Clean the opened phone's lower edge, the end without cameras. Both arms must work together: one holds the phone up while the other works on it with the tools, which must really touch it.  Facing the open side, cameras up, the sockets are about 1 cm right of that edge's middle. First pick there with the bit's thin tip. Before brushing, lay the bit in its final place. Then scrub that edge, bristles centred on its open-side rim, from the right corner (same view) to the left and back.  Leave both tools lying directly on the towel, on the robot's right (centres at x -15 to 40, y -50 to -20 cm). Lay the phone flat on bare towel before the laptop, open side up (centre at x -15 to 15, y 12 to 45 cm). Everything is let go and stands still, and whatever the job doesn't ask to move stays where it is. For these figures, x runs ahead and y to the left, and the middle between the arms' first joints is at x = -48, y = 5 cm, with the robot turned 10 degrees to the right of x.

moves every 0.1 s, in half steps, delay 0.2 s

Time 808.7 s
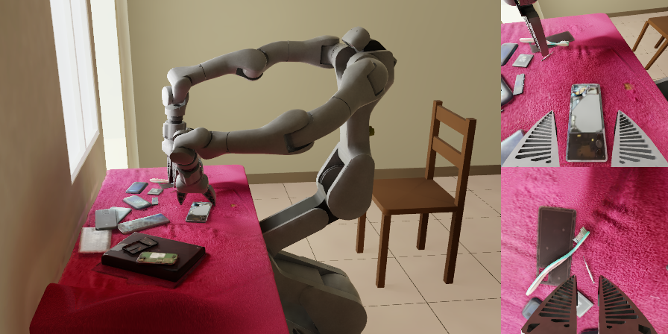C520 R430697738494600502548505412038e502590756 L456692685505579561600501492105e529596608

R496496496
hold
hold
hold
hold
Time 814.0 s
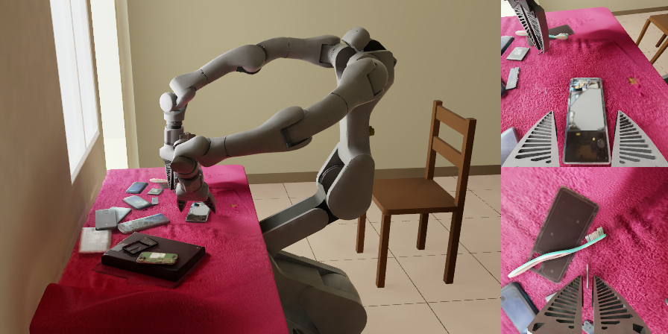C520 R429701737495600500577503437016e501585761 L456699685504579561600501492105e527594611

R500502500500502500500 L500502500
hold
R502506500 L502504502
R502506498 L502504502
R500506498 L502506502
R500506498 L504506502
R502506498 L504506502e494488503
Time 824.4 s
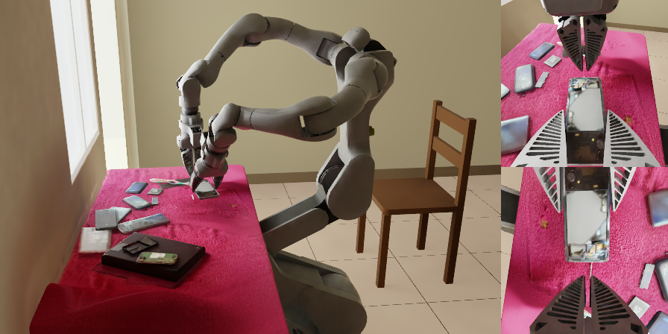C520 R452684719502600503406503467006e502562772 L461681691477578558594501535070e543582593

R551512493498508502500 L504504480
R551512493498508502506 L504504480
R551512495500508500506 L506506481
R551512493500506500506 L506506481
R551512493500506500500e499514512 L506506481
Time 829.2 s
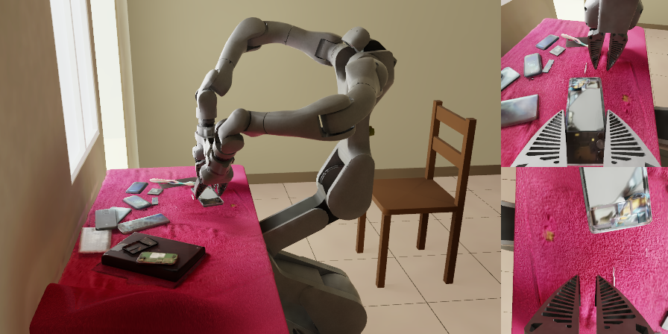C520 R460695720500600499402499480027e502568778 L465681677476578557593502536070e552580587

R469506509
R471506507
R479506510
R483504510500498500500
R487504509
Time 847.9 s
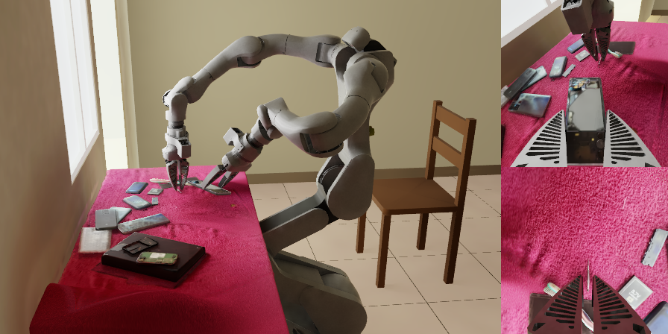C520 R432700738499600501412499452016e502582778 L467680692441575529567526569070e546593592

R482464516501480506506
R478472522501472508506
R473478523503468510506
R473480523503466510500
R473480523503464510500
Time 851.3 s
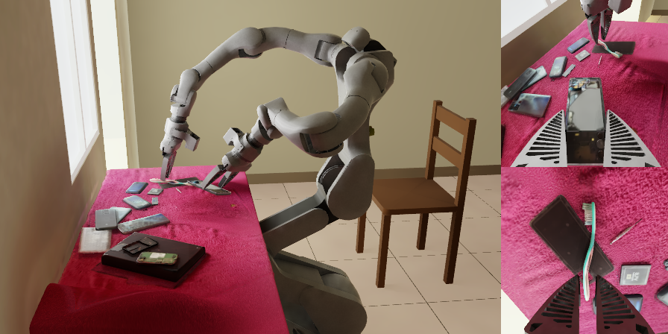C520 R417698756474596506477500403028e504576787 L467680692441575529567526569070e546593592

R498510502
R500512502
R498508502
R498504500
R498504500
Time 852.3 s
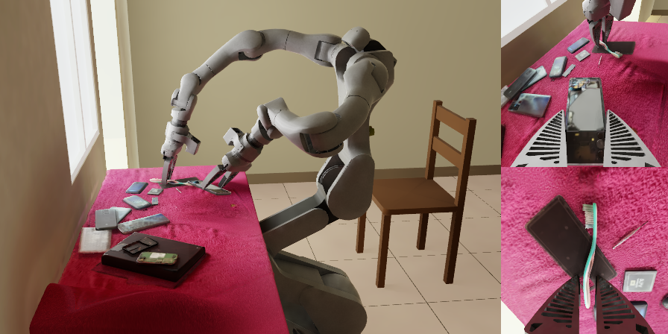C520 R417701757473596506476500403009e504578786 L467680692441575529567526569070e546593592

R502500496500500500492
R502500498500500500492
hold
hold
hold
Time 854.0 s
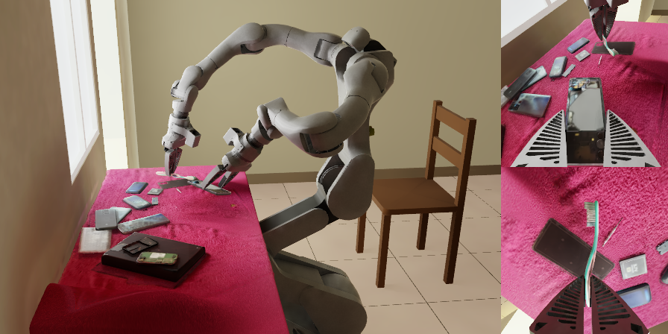C520 R423693756479597507445494417009e506572791 L467680692441575529567526569070e546593592

R513490493492538499492e505506515
R515488492492538499492e505506513
R523498496492538497492
R523496492494538497492
R523494488494538497492
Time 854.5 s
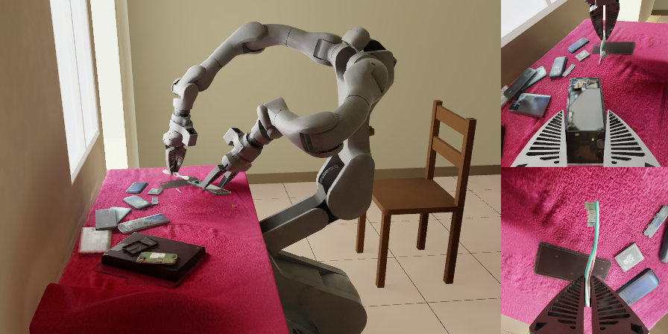C520 R426692754482598507421489440009e506573793 L467680692441575529567526569070e546593592

R524492484494538499492
R526492483494538499492
R524490478494538499492
R522490478494538499492
R525492474494536497492
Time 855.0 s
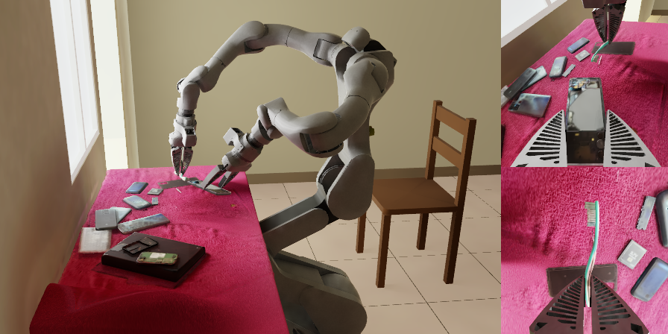C520 R434690750486599507405489471009e506573792 L467680692441575529567526569070e546593592

R529494473496536498492
R529494469496538498492e494522483
R532496467496538498492e492528481
R535500472496538498492
R534498467498538498492
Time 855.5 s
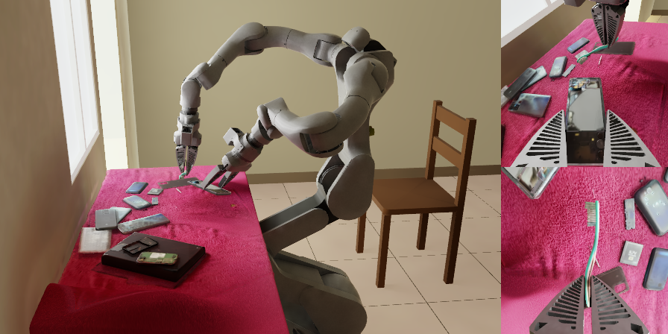C520 R440688742490599506401489505009e504576787 L467680692441575529567526569070e546593592

R536496464498538496492
R538498464498538496492
R540500464498536496492
R543504470500532496492e492492465
R527498477500522498492
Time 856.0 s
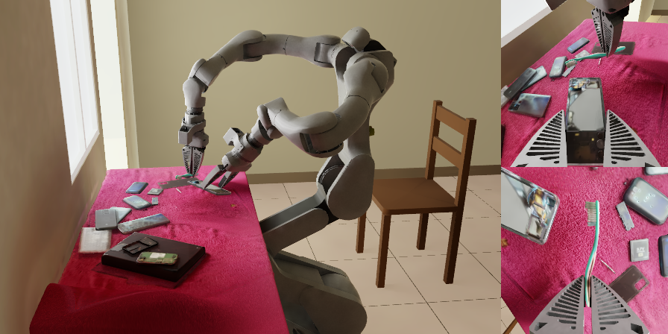C520 R449686733494600507408492538009e502581780 L467680692441575529567526569070e546593592

R508486479500518502492
R512490481500518502492
R511492487500514502492
R509494491500512500492
R507496493500510500492e499470494
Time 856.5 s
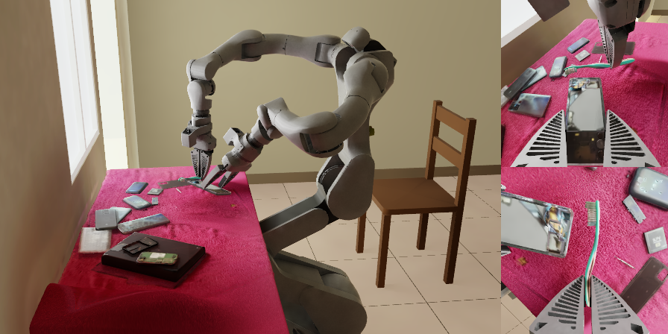C520 R456686727497600507415493553009e501579775 L467680692441575529567526569070e546593592

R503496494500506502492e498460496
R492484483498504504492
R497488486498506502492
R501494490500508502492
R501496490500508502492e501462492
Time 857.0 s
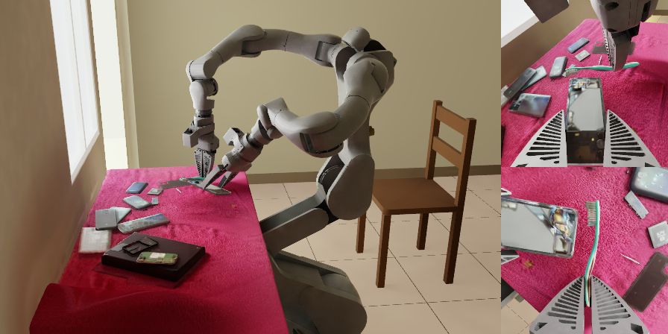C520 R459686726498600507418494558009e501575774 L467680692441575529567526569070e546593592

R499496492e501456490
R490486483
R493490489
R499496494
R498498496
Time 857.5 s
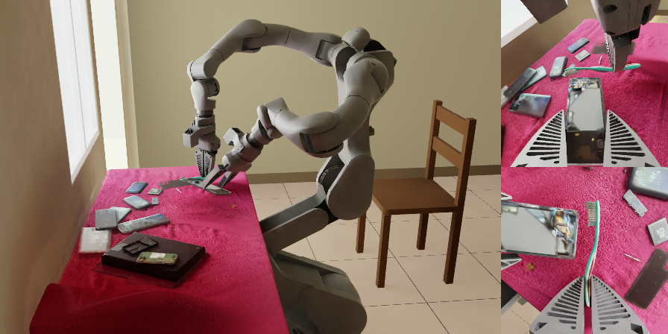C520 R460685725497600508421493561009e501570773 L467680692441575529567526569070e546593592

R498498496
hold
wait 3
R502500498
R507500495
R507500495
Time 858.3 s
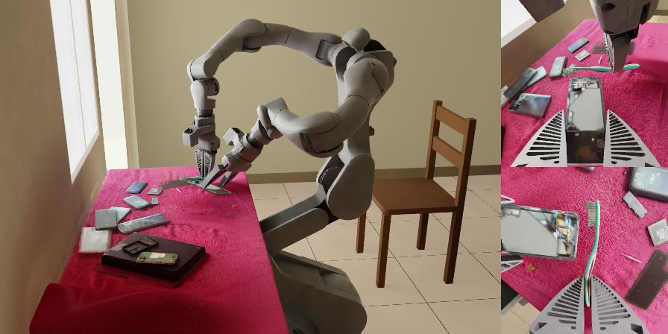C520 R460685724497600507421494561009e501569772 L467680692441575529567526569070e546593592

R509500495502498502492e501472486
R509500495e502466482
R504492484
R505496488502498500492
R507500493
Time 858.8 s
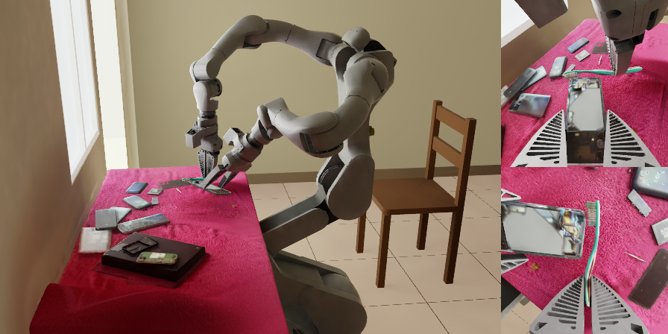C520 R462685723497600508421493561009e502565771 L467680692441575529567526569070e546593592

R507500493e501486490
R507500495e503486494
R505498494
R505500494
R505500494
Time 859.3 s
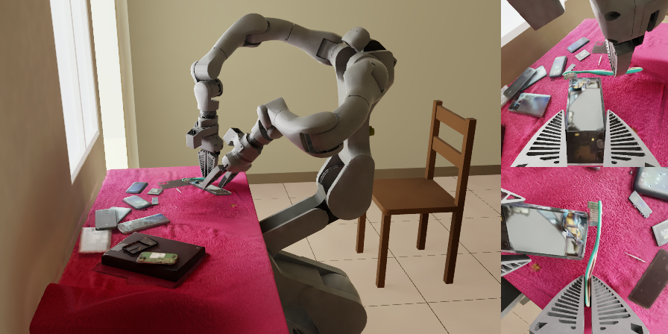C520 R462685723497599509420492560009e502563769 L467680692441575529567526569070e546593592

R505500494
R504500496
R502500496
R506502501
R510504505
R516508518
R525512527
R533512534e507480531 L496498498
R532510536e509480531 L494498497
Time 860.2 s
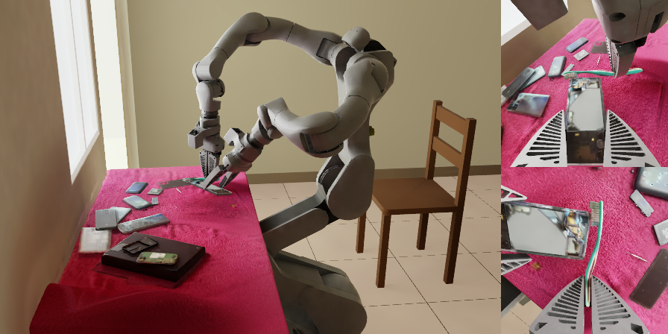C520 R465687724496600508420492560009e502562772 L468680692441575530568525569070e546593592

R529506531 L494498497
R527508529 L496498498
R520506522 L496498498
R518506520 L496498498
R518506520 L496498498
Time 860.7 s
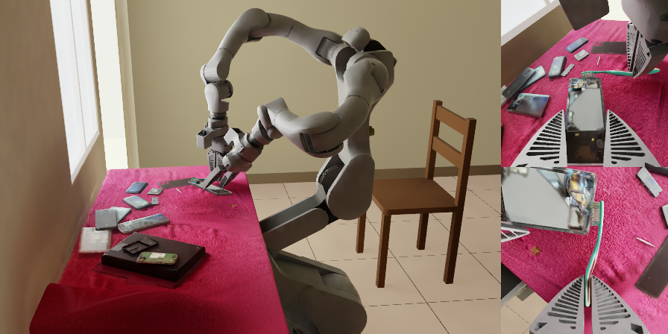C520 R471689731496600508420492560009e504559779 L468680692441575530568526569070e546593592

R518506520
R516506518 L496498498
R514504516 L496498498
R513504513
R513504513
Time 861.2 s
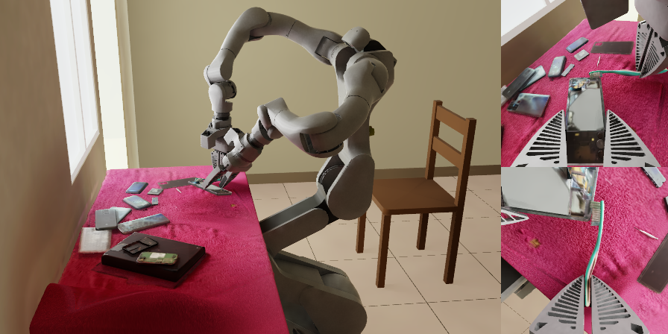C520 R474690734496600508420492560009e505558782 L468680692441575530568526569070e546593592

R512504515
R511504513
R507504509
R505502509
R505502509
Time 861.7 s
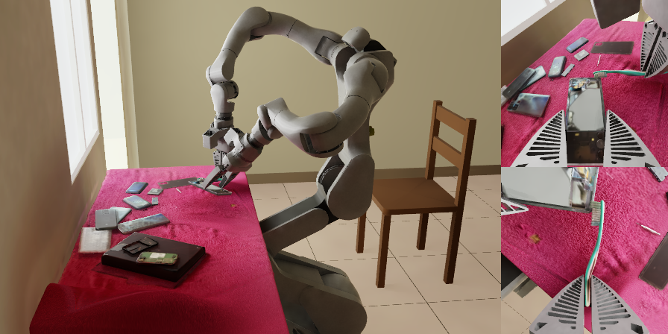C520 R475690735496600508421492560009e505558784 L468680692441575530568526569070e546593592

R505502509
R505502509
R505502509
R505502507
R505502507
R500502502
R494500497
R485496488
R476492477
R473492473
R473492473
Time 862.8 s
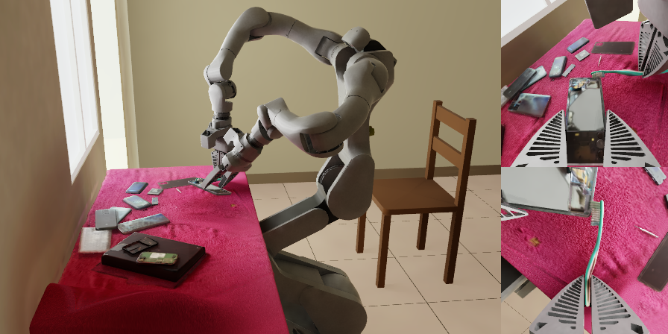C520 R472689732497600508421492560009e504559781 L467680692441575529567526569070e546593592

R473492473
R474492475
R484496484
R485498488
R485496488
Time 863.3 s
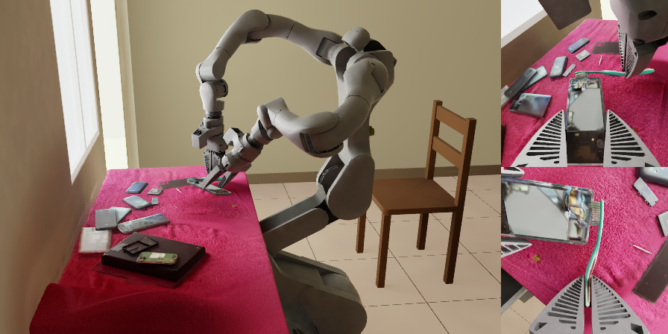C520 R466687726497600509421492561009e503560773 L467680692441575529567526569070e546593592

R487496489
R489498491
R491500493
R493498493e500492484
R493498493e502488482
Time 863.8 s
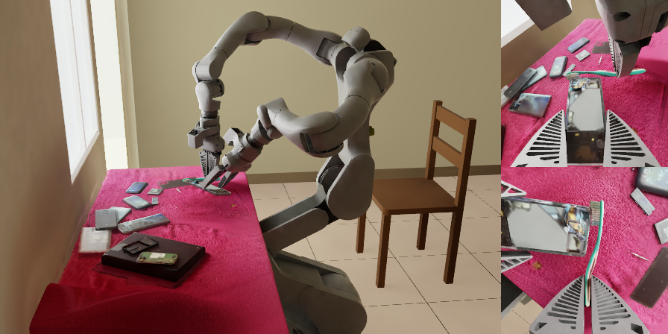C520 R463686723497600508421493561009e502561769 L467680692441575529567526569070e546593592

R491496491
R491496491
R494498495
hold
hold
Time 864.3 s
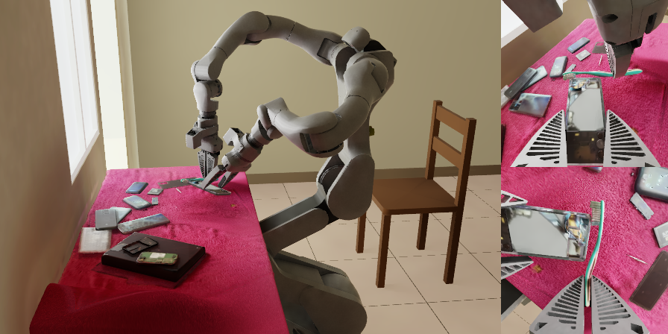C520 R462685721497600509421492560009e502560766 L467680692441575529567526569070e546593592

hold
R495500506
R491500509
R486502521 L501502490502502498490
R483502532502498500492 L502504480502506498490
R489504545506492497492 L499510448502510496490
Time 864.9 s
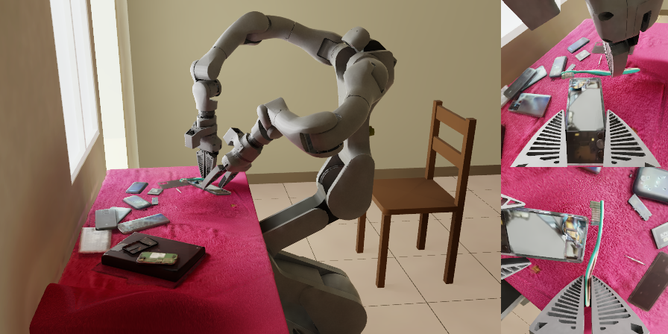C520 R460685723497600509420492560009e502560766 L468680692442575531569525569070e548592591

R496508554509488493492e500496498 L501514430503514492490
R500508540507492495492e502492496 L499512436501508494490
R496502536506490497492 L497510435503508494490
R499504546509486493492 L499514430505512492490
R505506553509488491492 L499518417503512492490
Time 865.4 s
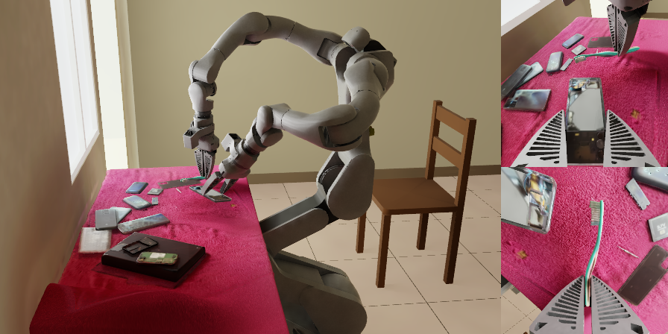C520 R459687732500599513415493552009e502561767 L469682681450576541578519560070e558585585

R507510551509488491492 L500518420503512492490
R509514551509486491492 L500518420503514490490
R507514545507486491492e500494496 L500516422503514490490
R506522541507486491492e499500492 L498520423505514492490e514508497
R499524532507484493492 L500526426505514492490e506516501
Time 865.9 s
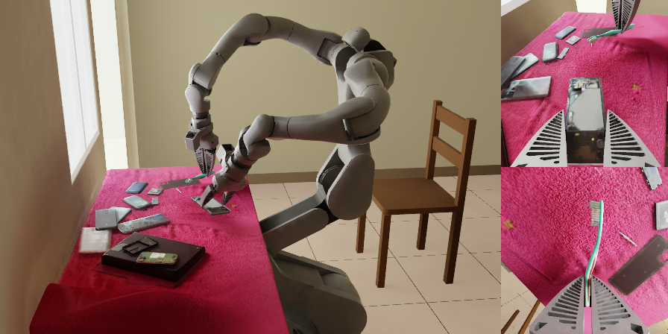C520 R461689745507598521409498541009e502561767 L470685663463578550587510549070e566581582

R501528528507488495492 L515544433503512488490
R504530519505492494492 L507538452503510492490
R503528512502494496492 L503534468503508494490
R499526510 L504532476503506494490
R499520510502498498492 L502526480502506496490
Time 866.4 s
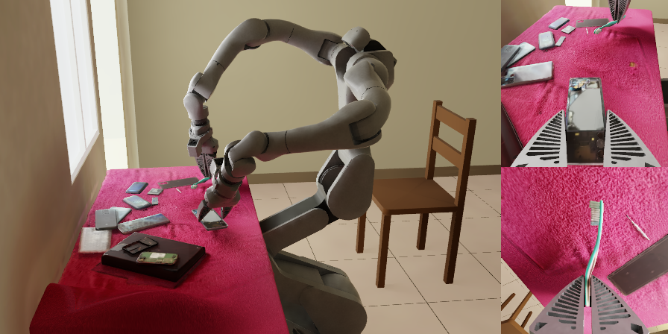C520 R461695750510596525405501532009e501564766 L470691649473578556592504539070e566583582

R497514510 L503522486
R499512506 L503520490
R499512508 L505520492
R497512508 L505520494
R495510508 L506520497500502498490
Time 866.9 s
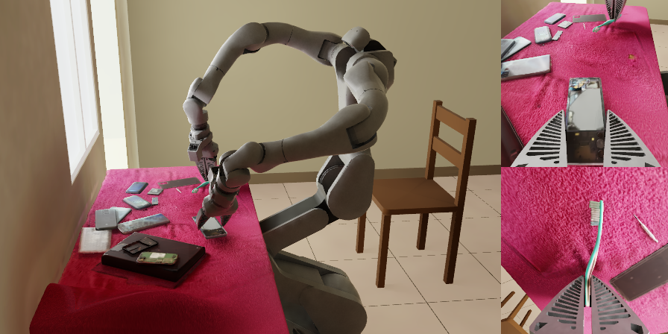C520 R462699751511596526405502532009e501567765 L469695647476578558593502536070e564586583

R495508508 L505520494e498520504
R495508508 L504516496e502518502
R495508508 L512522499
R495508508 L508518497
R493504507502498502520 L503510494498500498528
